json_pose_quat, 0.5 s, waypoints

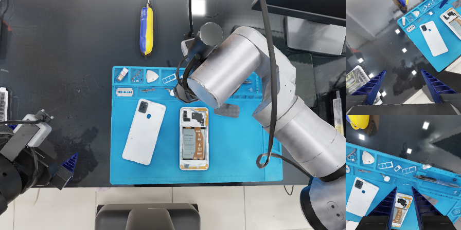R 427 -118 25, 9 3 -100, 30 -95 0, 41. L 300 202 82, 42 -30 -86, -58 -81 0, 103. Camera 301 11 693, 10 -11 -99, 1 -99 11
{"right": {"position": [0.427, -0.118, 0.025], "rotation": [0.009, -0.987, -0.152, -0.049], "gripper": 0.041}, "left": {"position": [0.300, 0.202, 0.082], "rotation": [0.084, 0.917, -0.295, 0.256], "gripper": 0.103}}

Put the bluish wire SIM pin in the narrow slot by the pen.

{"right": {"position": [0.428, -0.117, 0.010], "rotation": [0.009, -0.988, -0.144, -0.050], "gripper": 0.042}, "left": {"position": [0.301, 0.202, 0.083], "rotation": [0.085, 0.916, -0.296, 0.257]}}
